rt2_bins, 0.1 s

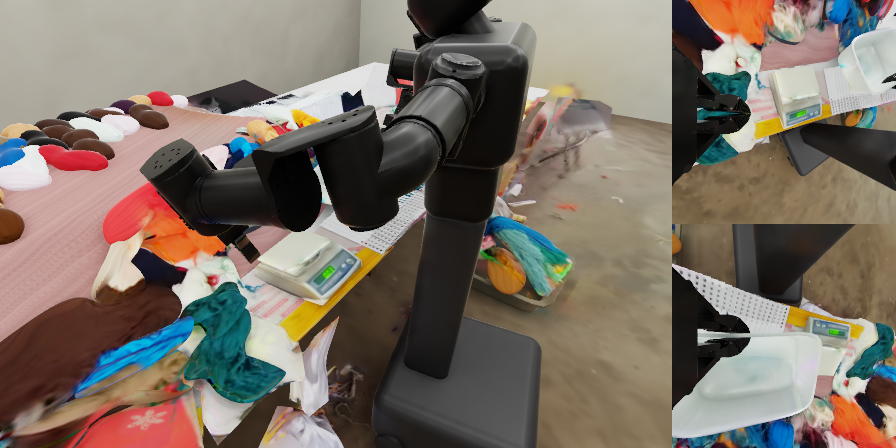R 222 -113 179, 19 34 -92, 98 0 20, 3. L 322 389 212, -14 -39 -91, -90 43 -4, 0. Camera -113 920 736, 35 -75 -56, -91 -42 0

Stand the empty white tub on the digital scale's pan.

0 129 133 128 128 127 130 255 128 128 128 128 128 128 255
